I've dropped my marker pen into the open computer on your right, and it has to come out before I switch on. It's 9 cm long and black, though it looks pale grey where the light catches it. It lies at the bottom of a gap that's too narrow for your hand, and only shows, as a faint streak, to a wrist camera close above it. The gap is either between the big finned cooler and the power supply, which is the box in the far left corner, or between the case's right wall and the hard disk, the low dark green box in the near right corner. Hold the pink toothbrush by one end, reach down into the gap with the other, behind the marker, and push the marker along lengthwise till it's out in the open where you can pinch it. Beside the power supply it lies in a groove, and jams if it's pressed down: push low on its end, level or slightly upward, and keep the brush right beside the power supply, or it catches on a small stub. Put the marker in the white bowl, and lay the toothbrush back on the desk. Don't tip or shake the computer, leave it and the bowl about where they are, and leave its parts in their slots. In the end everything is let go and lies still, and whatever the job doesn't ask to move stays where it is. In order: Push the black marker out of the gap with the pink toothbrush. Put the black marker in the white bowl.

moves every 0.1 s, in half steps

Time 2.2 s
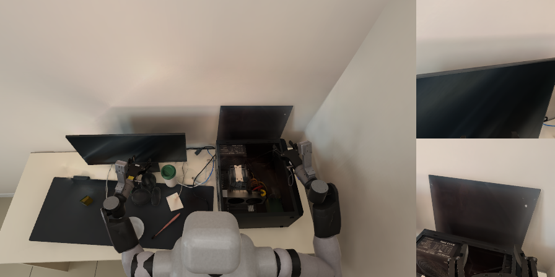C558 R588739394472528592596501529071e623770272 L429767389523524594597500477071e440795264

R509522478494496498500
R520546457488490495500
R529562441482490491500e516464417
R531566436479490489500e516454415
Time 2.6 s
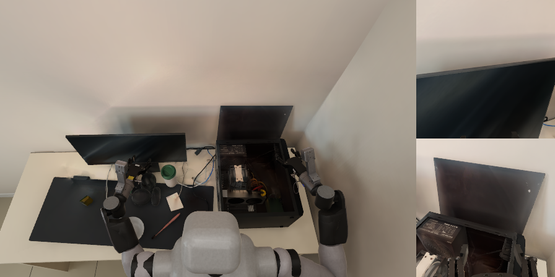C558 R592747385467536587593500536071e624767262 L429767389523524594597500477071e440795264

R530570425475488485500
R532570420473488485500
R533566412469490484500
R533564408467490482500
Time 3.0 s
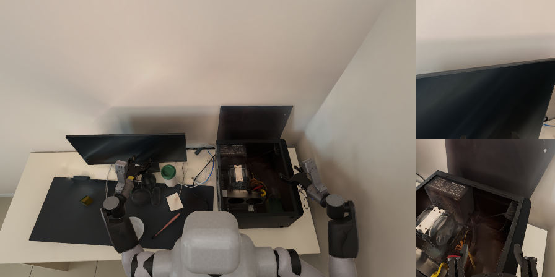C558 R597759369464556575589497545071e625758248 L429767389523524594597500477071e440795264

R529558403465490480500e505426432
R529558397461492478500e505416436
R527554393457492476500
R525548393455492476500
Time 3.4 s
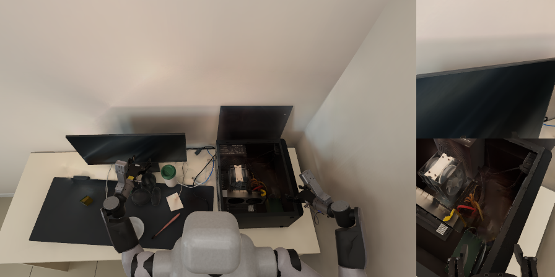C558 R603769348470579554586497552071e626745238 L429767389523524594597500477071e440795264

R515528437473496487500
R505512480490498495500
R500502498
hold
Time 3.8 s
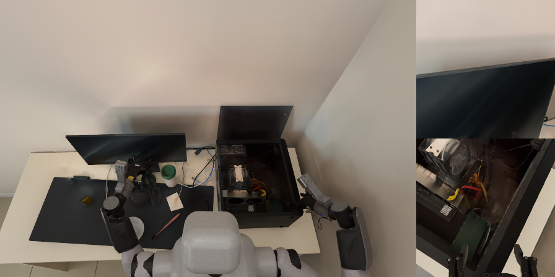C558 R604772343473584547585498553071e626740235 L429767389523524594597500477071e440795264

hold
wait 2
R490494530524490501500
R483488559550478503500
R470482569560478505500
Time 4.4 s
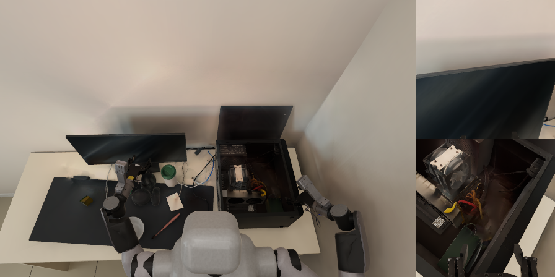C558 R602770349468575558580488559071e624743234 L429767389523524594597500477071e440795264

R466478570560482503500
R454472570562480501500
R446470569562480499500
R439466563562482497494
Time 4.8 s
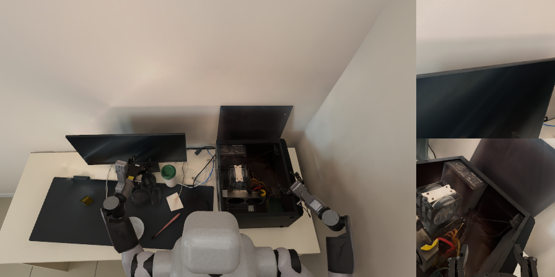C558 R592763366457538582569455557070e619754233 L429767389523524594597500477071e440795264

R431462557560480493494
R423460548561478489494
R420458544559478485500
R414458534557476481500
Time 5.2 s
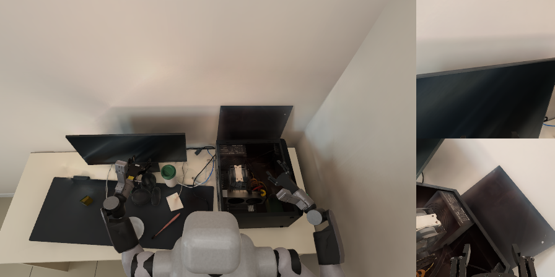C558 R580756375448509585557429542064e620760239 L429767389523524594597500477071e440795264

R412456528557476477500
R413456520555476475500
R411456513553474473500
R412460507554474469494
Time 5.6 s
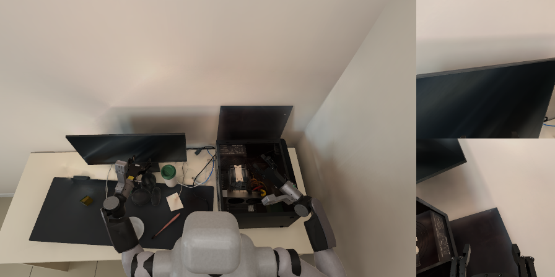C558 R560747379432487572532406513063e624764254 L429767389523524594597500477071e440795264

R412462504554474469494
R414466498552474467494
R416470496552474467500
R414474492550472464500
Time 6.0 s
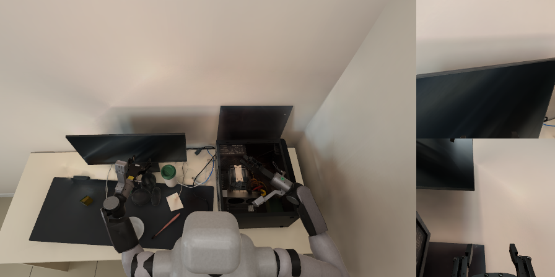C558 R542743378416484551507402480057e625766271 L429767389523524594597500477071e440795264

R414478490548470464500
R415480486548468464500
R415482484546468464500
R411484477546466464494
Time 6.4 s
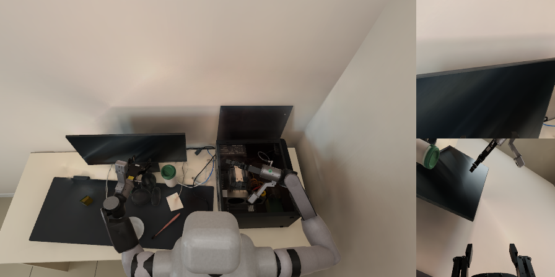C558 R525743374404498527488415449056e622768289 L429767389523524594597500477071e440795264

R409486473546464464494e481478603
R408492467544464464494e483462603
R410502463544464460500
R402506459542462462500
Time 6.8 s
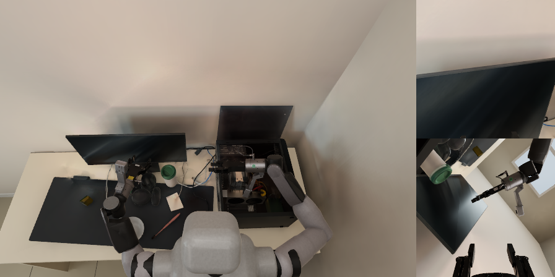C558 R507746368402521505483439423049e617762309 L429767389523524594597500477071e440795264

R396508457542460466500e455446604
R392520452542458468500e455430598
R394534453542458466500
R394546449542456468494
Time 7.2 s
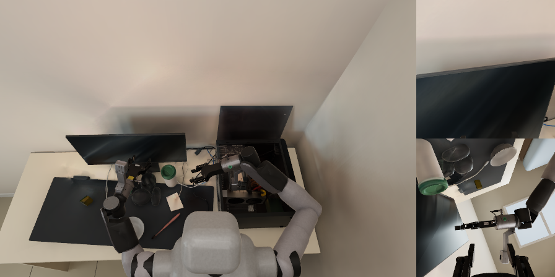C558 R486753359412546488496467406048e606751327 L429767389523524594597500477071e440795264

R399556445540454468494e426416580
R411572445538454468494e424410570
R424586452540454468500
R440604453533452472500
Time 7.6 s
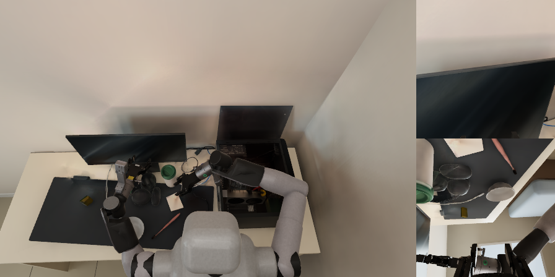C558 R470769349430568478523492403042e590737340 L429767389523524594597500477071e440795264

R452616454529450473500
R474634463523454475500e419450526
R488640465517454477500e421456518
R507644478515460479494
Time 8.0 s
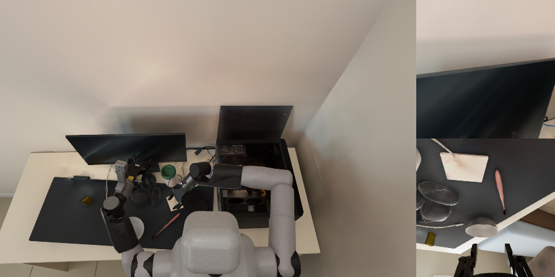C558 R465796343451582470553501415041e575730345 L429767389523524594597500477071e440795264

R513640479511462483494
R513628481505468488494e438502503
R509616486502474492500e438500501
R508566500504486494500
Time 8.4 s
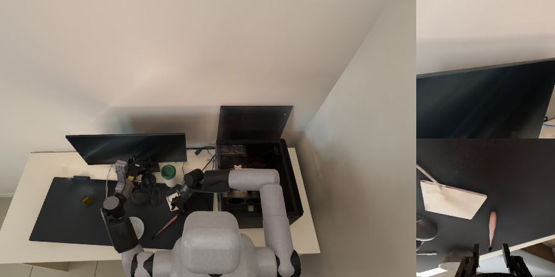C558 R467819340463586465569500428035e564731346 L429767389523524594597500477071e440795264

R504522498
hold
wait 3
R500520496500500500495
R502538494500500500495
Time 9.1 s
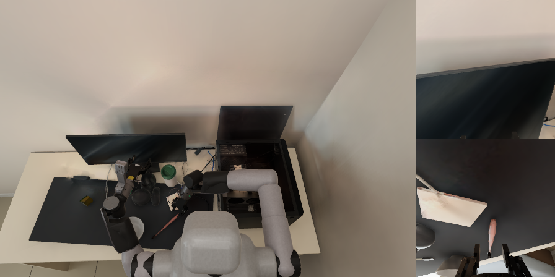C558 R468823340464587465570500428032e562732345 L429767389523524594597500477071e440795264

R504548492500500498491e480502499
R504548492500500500493e476496499
R504538500500498498493
R504528502
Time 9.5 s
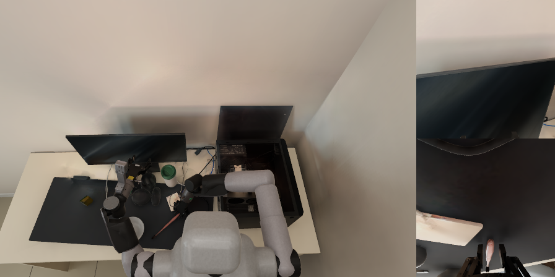C558 R468831339464587465570500428023e559733345 L429767389523524594597500477071e440795264

R498516498
R500512496
R500508498500500500488e490488499
R500506500500500500488e490486499
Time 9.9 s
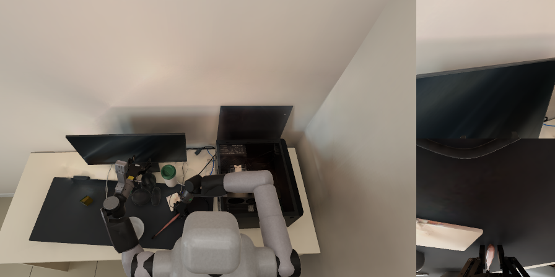C558 R468833339464586465570500428015e558733345 L429767389523524594597500477071e440795264

R504504502502500498482
R502502502500500500488
R502502500500500500489
R502502500500500500489
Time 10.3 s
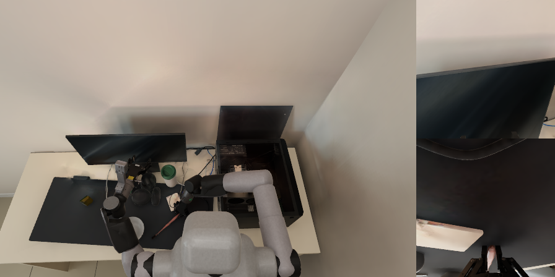C558 R468833339464586465570500428012e557732345 L429767389523524594597500477071e440795264

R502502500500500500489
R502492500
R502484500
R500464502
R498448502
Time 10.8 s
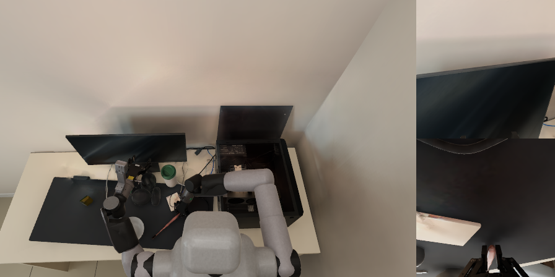C558 R468829339464587465570500429012e560730345 L429767389523524594597500477071e440795264

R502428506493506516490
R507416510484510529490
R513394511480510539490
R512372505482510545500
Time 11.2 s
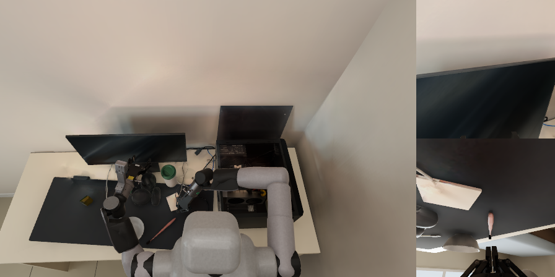C558 R470811339445573458566506425000e573727345 L429767389523524594597500477071e440795264

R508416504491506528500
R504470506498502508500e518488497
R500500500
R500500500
